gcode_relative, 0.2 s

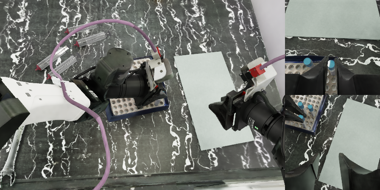R 262 -250 165, 73 46 -51, 53 -85 0, 36. L 313 -127 91, 23 -93 -29, -97 -25 3, 14. Camera 23 15 703, 41 -13 -90, 1 -99 14

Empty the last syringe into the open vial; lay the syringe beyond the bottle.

T2 G91 G1 X0.5 Y0.3 Z0.0 A0.0 B0.0 C0.0 S0.0
